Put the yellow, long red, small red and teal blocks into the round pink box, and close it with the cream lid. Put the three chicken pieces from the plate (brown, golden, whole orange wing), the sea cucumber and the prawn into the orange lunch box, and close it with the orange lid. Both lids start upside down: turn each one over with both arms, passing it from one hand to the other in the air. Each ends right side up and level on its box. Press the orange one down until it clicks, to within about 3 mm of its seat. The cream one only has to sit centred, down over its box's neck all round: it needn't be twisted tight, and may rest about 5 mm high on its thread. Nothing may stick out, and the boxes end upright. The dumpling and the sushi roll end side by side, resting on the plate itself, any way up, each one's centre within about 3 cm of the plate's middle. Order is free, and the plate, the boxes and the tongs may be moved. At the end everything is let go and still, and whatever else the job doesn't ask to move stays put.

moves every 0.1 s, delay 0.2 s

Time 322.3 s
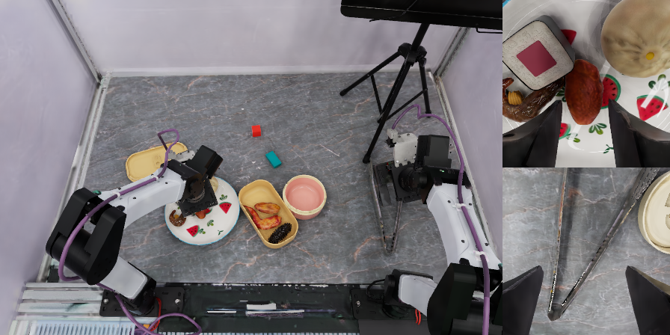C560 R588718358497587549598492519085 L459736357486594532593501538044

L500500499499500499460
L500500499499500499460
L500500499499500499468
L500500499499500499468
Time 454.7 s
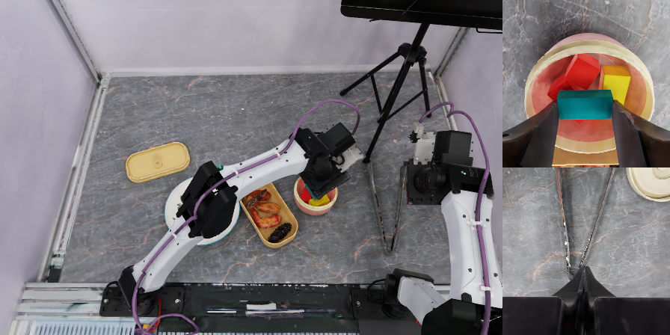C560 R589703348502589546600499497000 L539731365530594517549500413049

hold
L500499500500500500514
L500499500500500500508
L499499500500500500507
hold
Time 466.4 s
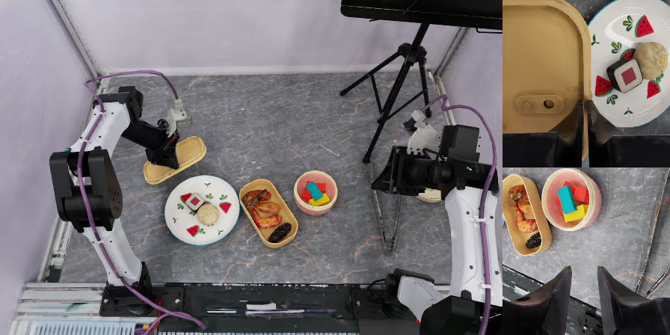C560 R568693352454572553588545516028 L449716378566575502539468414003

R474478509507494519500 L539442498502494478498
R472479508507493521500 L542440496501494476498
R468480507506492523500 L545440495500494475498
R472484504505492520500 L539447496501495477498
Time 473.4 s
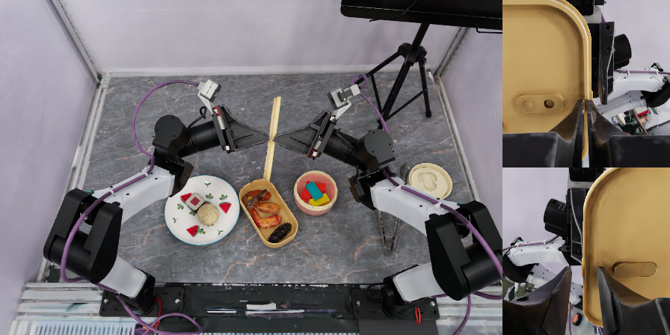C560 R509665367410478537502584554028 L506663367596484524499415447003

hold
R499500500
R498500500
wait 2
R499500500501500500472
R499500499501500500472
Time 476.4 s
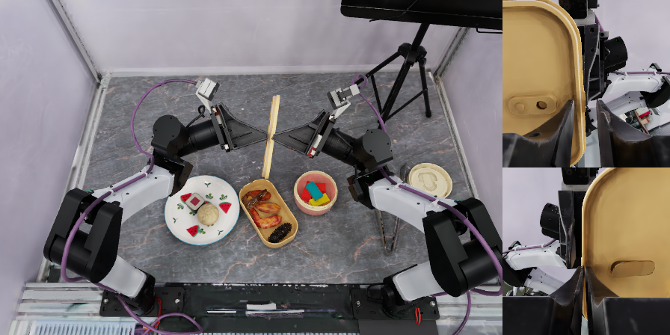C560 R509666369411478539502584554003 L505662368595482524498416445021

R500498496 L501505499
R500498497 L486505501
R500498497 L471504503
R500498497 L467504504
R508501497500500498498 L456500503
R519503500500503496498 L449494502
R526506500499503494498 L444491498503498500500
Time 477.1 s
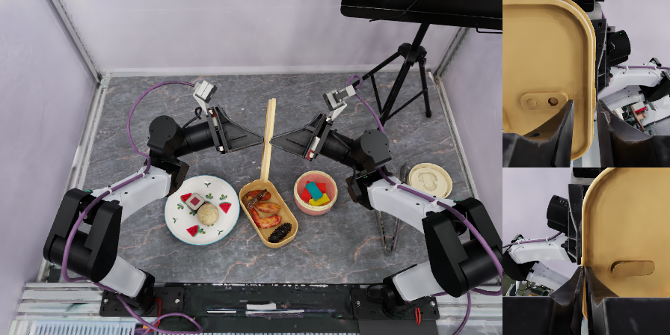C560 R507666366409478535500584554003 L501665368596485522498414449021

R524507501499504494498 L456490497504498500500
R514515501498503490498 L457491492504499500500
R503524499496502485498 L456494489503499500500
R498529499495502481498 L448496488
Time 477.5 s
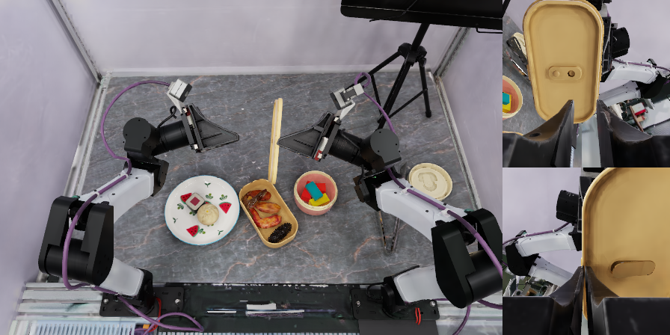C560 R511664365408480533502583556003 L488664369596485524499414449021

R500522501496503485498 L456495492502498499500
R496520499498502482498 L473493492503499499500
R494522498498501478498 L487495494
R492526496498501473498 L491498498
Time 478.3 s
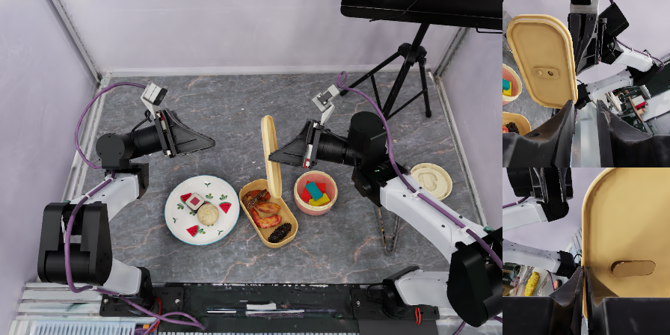C560 R506673360405513530527581552003 L476663364596484521498416446021

R499542496496503466498 L496500503
R499546496496503465498 L499500502
R501547495495503465498 L499499501
R502544495496502465498
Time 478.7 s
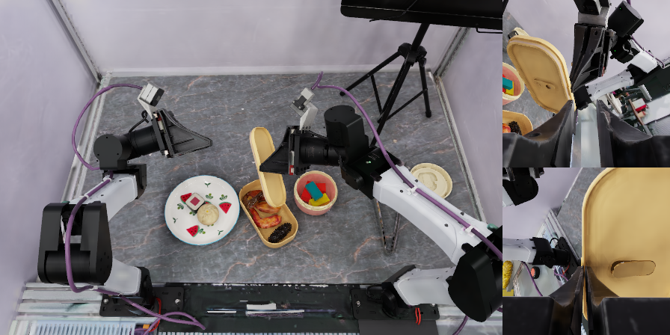C560 R501679357412537528547572551003 L475663365596484523499415447021

R504540496497502466498
R505538496497502466498
R506537495497502466498
R506537494497502465498
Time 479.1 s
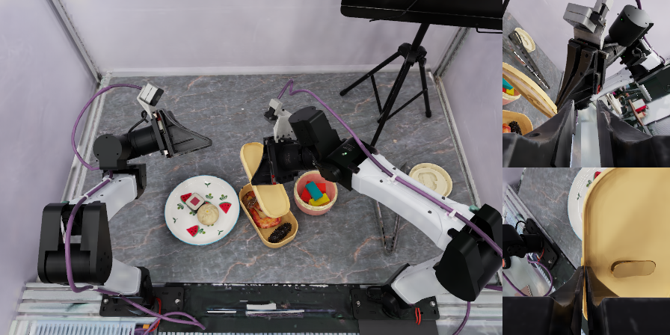C560 R496689353425562525564559549003 L475663365596484523499415448021

R507536494497501465498
R509541494498501465498
R511545495498501466498
R516538497499502473498
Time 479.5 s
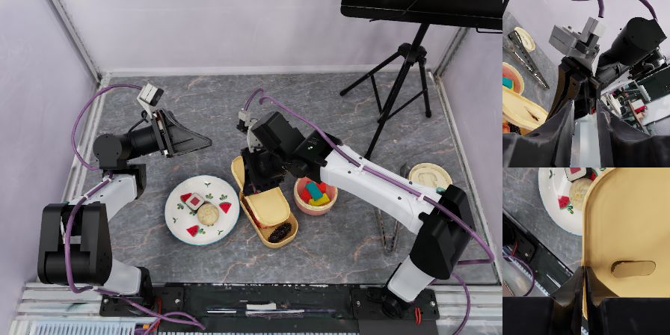C560 R491696350444580521577541549003 L475663365596484523499415448021

R519535500499502479498
R520528503500503486498
R518524506501503490498
R516527504500502491498
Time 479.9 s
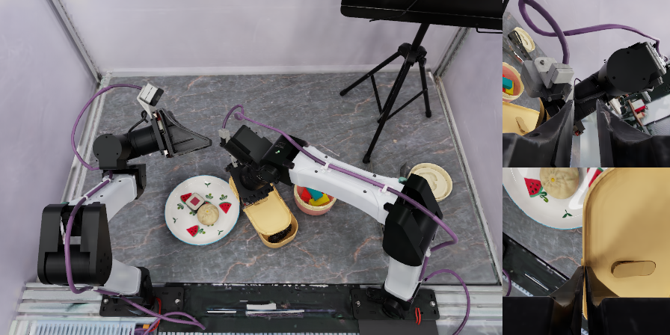C560 R491707347462590518583525549003 L475663365596484523499415448021

R515529503500502491498
R513527503500502491498
R512525503500502492498
R512523503500502492498
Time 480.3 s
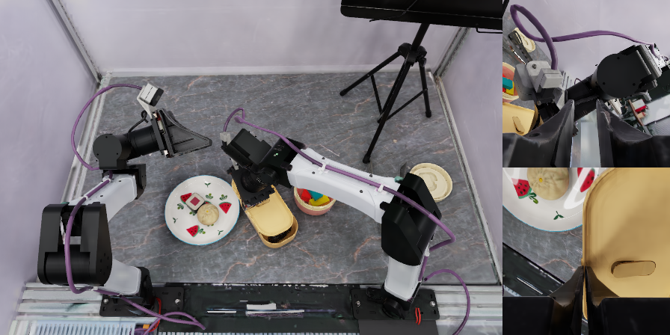C560 R491710348464591519584523549003 L475663365596484523499415448021

R513523503499502492498
R514523503499502492498
R514521502499502492498
R515518502499502493498
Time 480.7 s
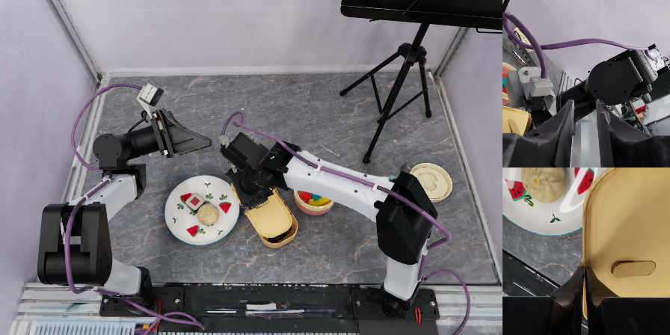C560 R491714348465592519584522549003 L475663365596484523499415448021

R514515502500502493498
R514514502500502493498
R515514502500502493498
R515514502499502493498
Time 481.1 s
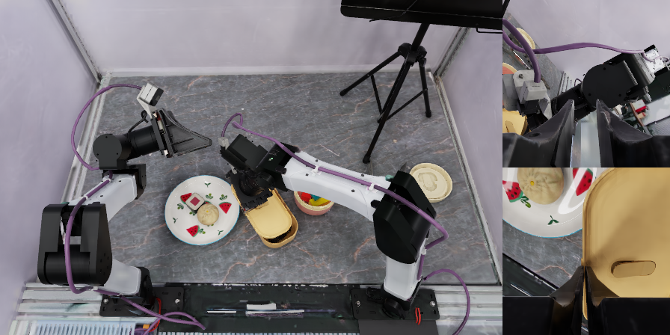C560 R491715348465592519584522549003 L475663365596484524499415448021

R514512502499502494498
R511508502499501495498
R509504501499501496498
R506502500
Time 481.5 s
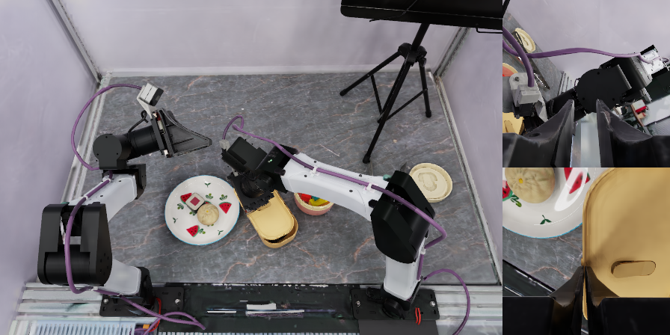C560 R492717348468593519585519549003 L475663365596484524499415448021

R504501500
hold
hold
R500498501
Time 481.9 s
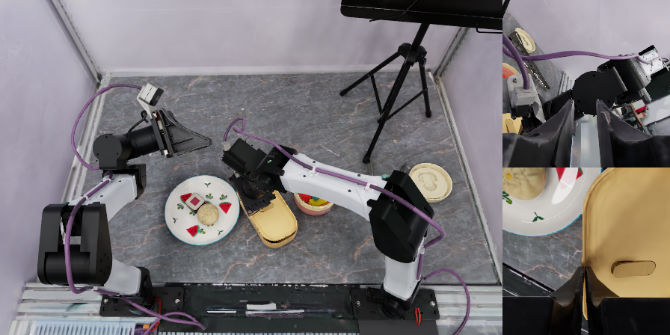C560 R494718347471594519586517548003 L475663365596484524499415448021

R499498502
R499498502
R498498501
R498498501
R498498501
R498498501
R498501501502500500498
R499504502504500499498
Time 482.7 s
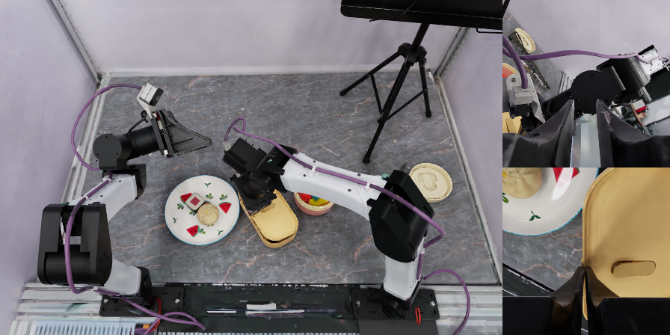C560 R494718347472594518586516548003 L475663365596484524499415448021

R499504502504500499498
R499505502503500499498
R500507501
R500509500
R500510499
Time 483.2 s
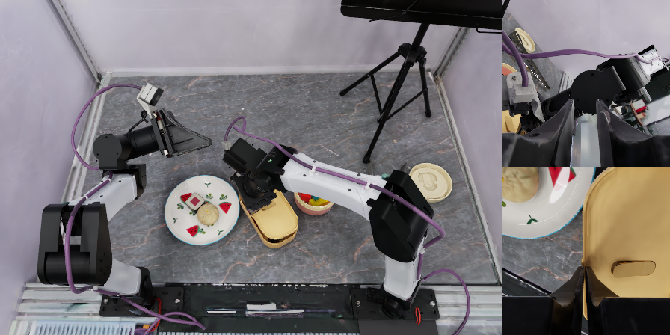C560 R495719349473594520587514548003 L475663365596484524499415448021

R500511499
R501512499
R500510499
R500509499
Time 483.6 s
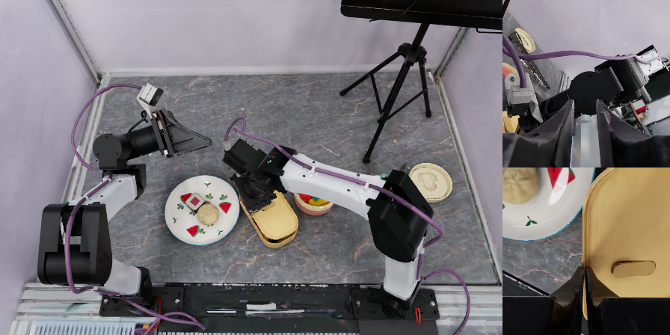C560 R495720349473594521587514548003 L475663365596484524499415448021

R500507499
R500506499
R501506498
R501506498
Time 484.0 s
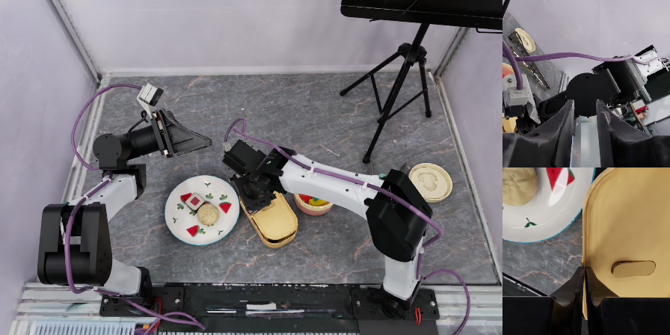C560 R494720349473594521587514548003 L475663365596484524499415448021

R501506498
R500503498
hold
R498499499
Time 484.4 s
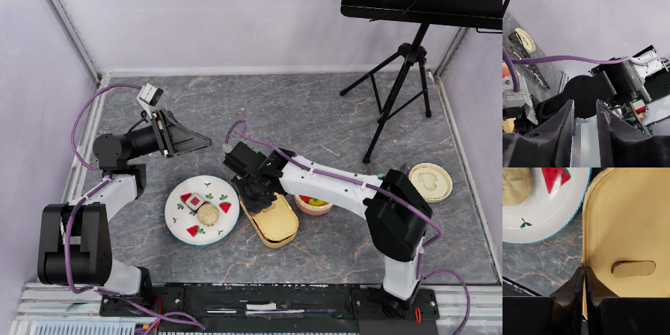C560 R495722349474594521587514548003 L475663365596484524499415448021

R499499498
hold
hold
hold
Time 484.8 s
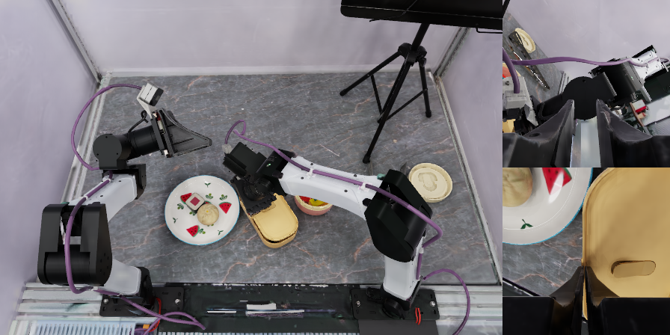C560 R495722349473594522587513548003 L475663365596484524499415448021

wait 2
R500502499501500498498
R500504498502500496498
R500506498503500494498
R500507499503501492498
R501508501503502492498
R500506501502502494498
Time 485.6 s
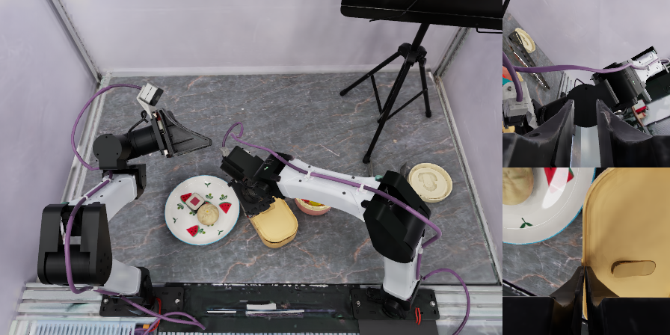C560 R495723348477594524586508550003 L475663365596484524499415447021

R499505502502502496498
R499506502501502497498
R500507502500502496498
R500509502500502496498
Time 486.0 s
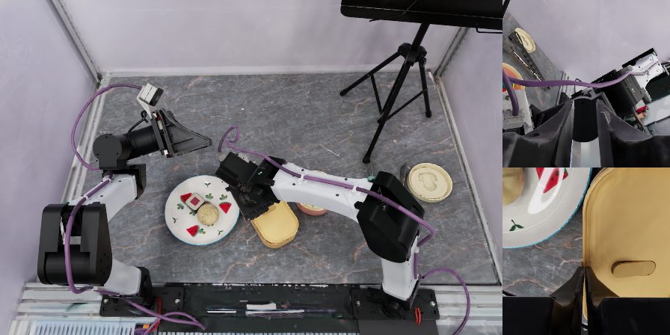C560 R495725347481594527586503550003 L475663365596484524499415447021

R500508502500503497498
R500507502500502497498
R500507502499502498498
R500507502499502498498
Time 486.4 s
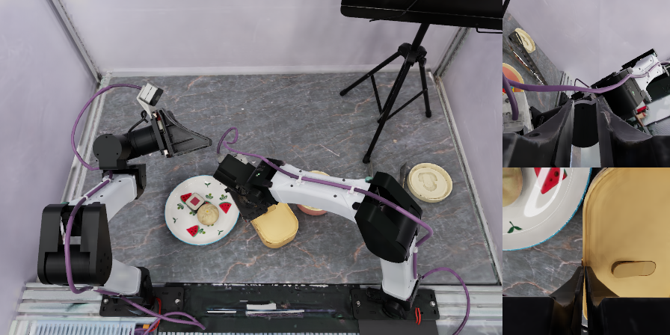C560 R495725348482594528587501550003 L475663365596484524499415447021

R500507502499502498498
R500507502499502498498
R500506502
hold
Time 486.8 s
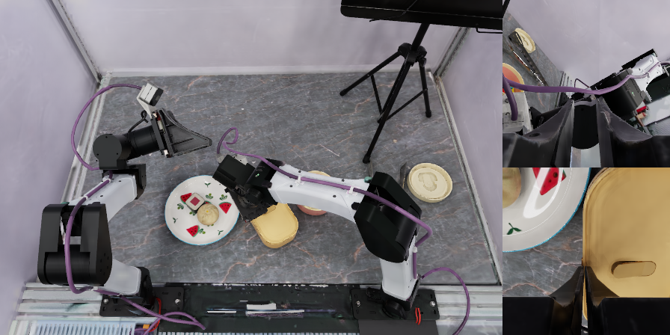C560 R495727348484595528587500549004 L475663365596484524499415447021

hold
hold
hold
hold
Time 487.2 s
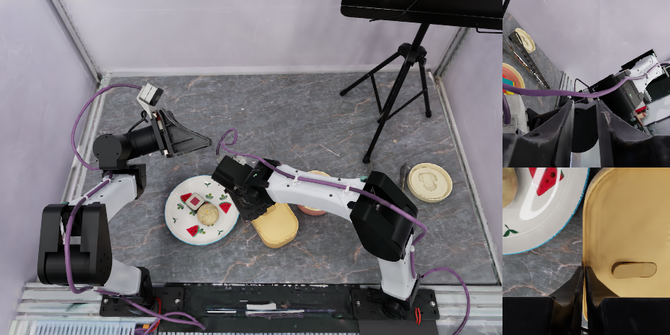C560 R495727348485595528587500549004 L475663365596484524499415447021

R500501500500501500514
R499501500500501501510
R499500500500500501508
hold
hold
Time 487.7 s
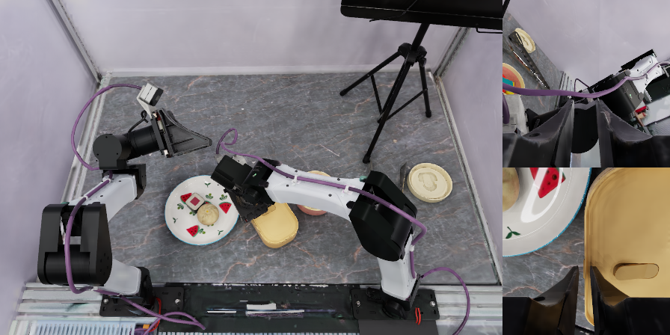C560 R494727348484595528587500548014 L475663365596484524499415447021

hold
R503485500 L495503499501495501500
R505471501 L490505499501490501500
R505469500499500500500 L489506498500490501500
R515463502499498500500 L487509499499487502500
R528462504498497500500 L485514501497486503500
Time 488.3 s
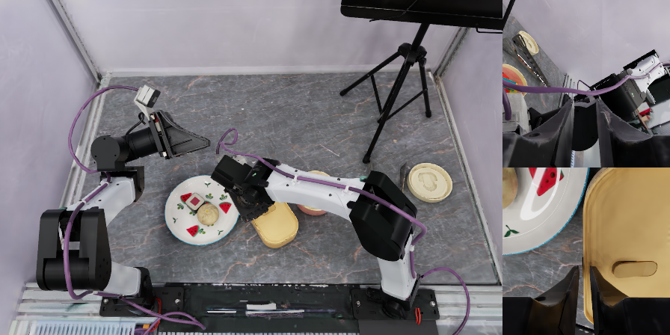C560 R494725348486595527588500548013 L473663364594484529502417445021

R538461504498496500500 L483518502495484503500
R545463504498495501515 L482519501496484504500
R548470501498493501515 L482520502495484505500
R552482497497491499511 L482523502494484505500
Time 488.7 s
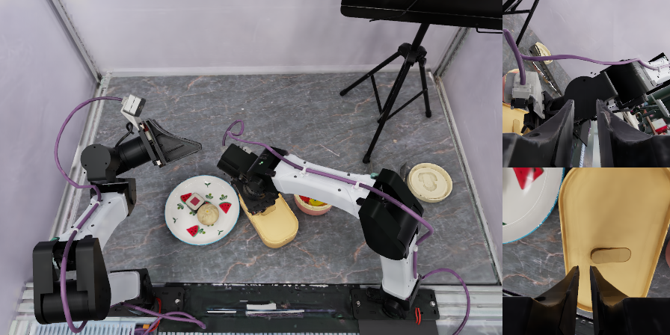C560 R501720351487596526588499548015 L469663362591485539511418444021

R538489495497492499500 L487520503494488504500
R537490496497492500500 L487522502493489504500
R537489498497491501500 L487523502492488505500
R545489499497491502500 L483525500492486506500
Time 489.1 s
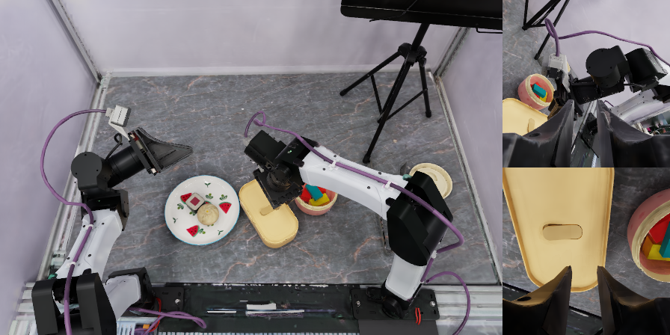C560 R514717353489597523587498550027 L464665362585488552522419446021

R549488502498491502500 L482524498493486507500
R549488501499491503500 L481525497492487508500
R547489499499489503500 L481529498490487508500
R546490498499489503500 L481530498488488509500
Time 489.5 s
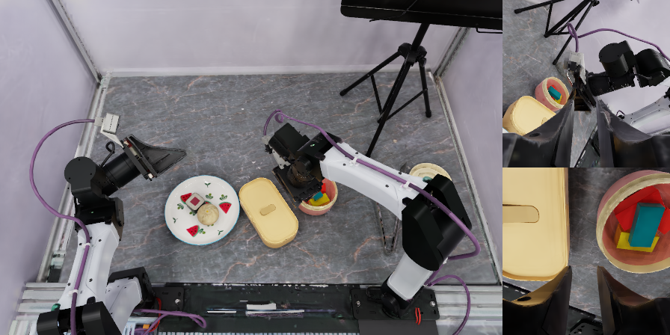C560 R527718354489597520585499552027 L459667361577493563534420450021

R546491499500489503500 L482528496489488510500
R545492499500489504500 L481525496489489510500
R530492496500490503500 L487516496492493508500
R529492496500489504500 L489517496494494508500
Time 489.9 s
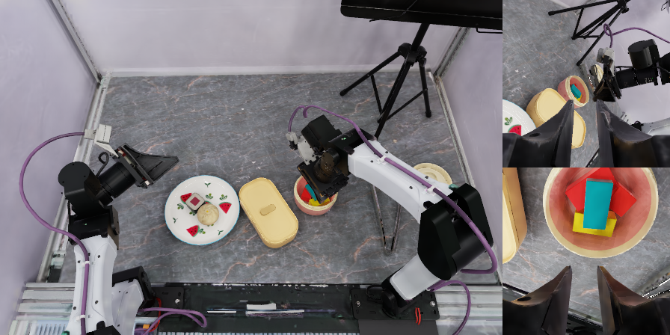C560 R545717357488598518583500555027 L453675361566506575548420464021

R531492497501489504500 L490521496494494508500
R539493497500489505500 L488524495494492509500
R531492497501492505500 L491519496495494507500
R529492496502490505500 L495514497496497505500
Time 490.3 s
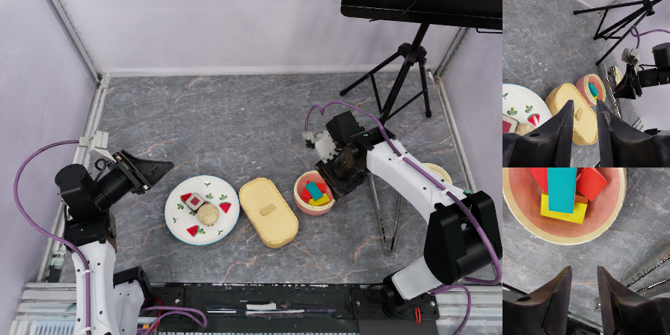C560 R553718358486597517581501559027 L449679360559513579556423471021

R529493495502489505500 L499510498497500502500
R536493496502489506500 L501507498
R529492497502492505500 L502504498
R527493496503491505500 L502505498
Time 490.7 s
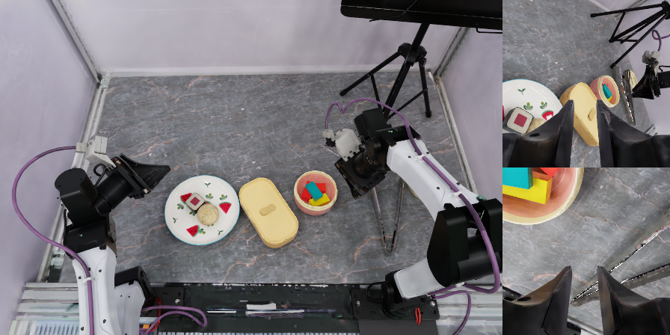C560 R565718360484597518579502561027 L447681360554517583562426475021

R526493496504489505500 L502504498
R533494497504489506500 L502503498
R526494497504492505500 L502502499
R525494497504491505500 L502502499
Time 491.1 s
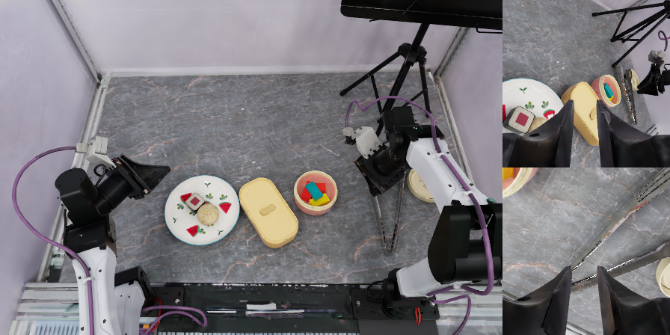C560 R577718362482596519577502563027 L447682360554518582563426476021

R524494499505490505500 L502501499
R531495501506490506500 L502500499
R524495501505492505500
R523494504505491505500
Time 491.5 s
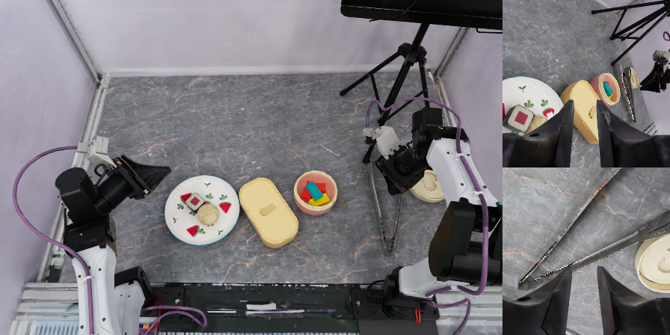C560 R588718362480596522576501565027 L447682360555519582562425476021

R523491507507490505500
R527489509508491506500
R525489508508493505500
R515495507507492505500
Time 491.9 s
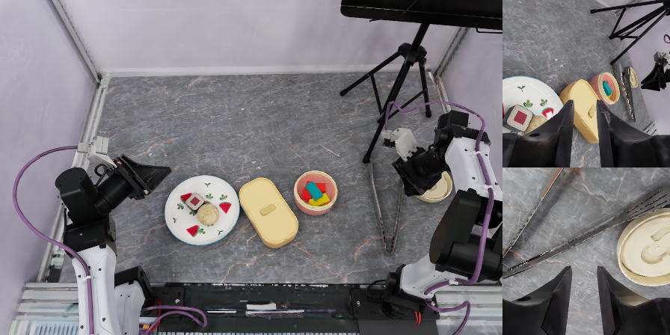C560 R599720363478595523574501567027 L448682359555518581562425475021

R505499506506491505500
R502502506506492505500
R502502506506494505500
R503501506506495504500
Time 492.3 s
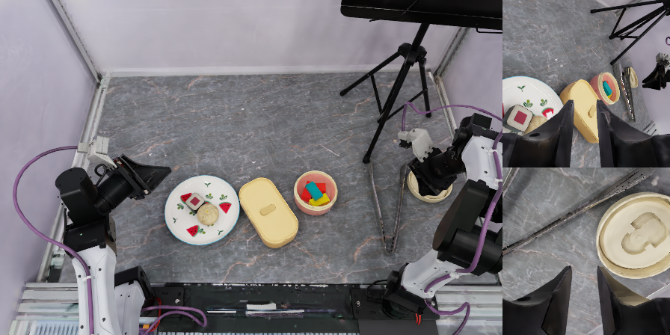C560 R607722363476594525572500569027 L448682359555519581562425475021

R500501505506496504500
R498502504505496504500
R498502503505496504500
R498504502504496505500
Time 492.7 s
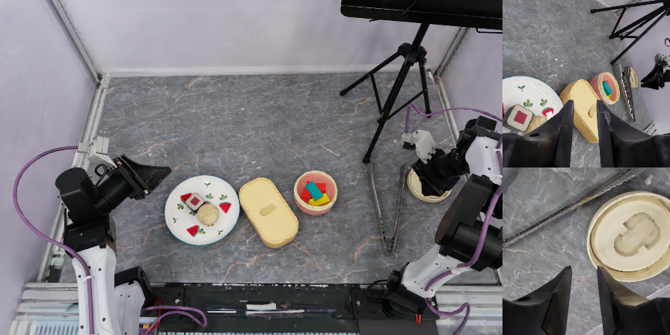C560 R609724365475593526571499571027 L448682359555519581562425475021

R497503501503496505500
R494500500503497505500
R492497500503497505500
R491496500503497505500
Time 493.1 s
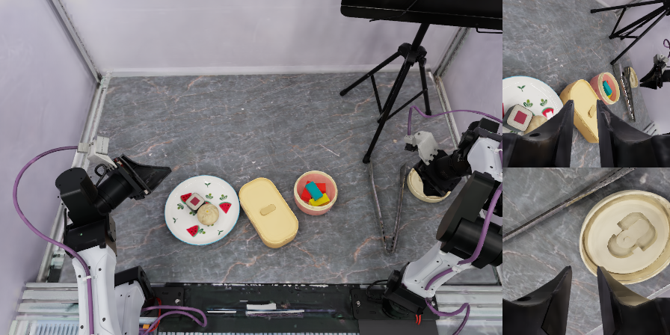C560 R611726365475593527570498572027 L448682359555519581562425475021

R491495500503498505500
R492496499503498505500
R492496499502498504500
R494496498502499503500
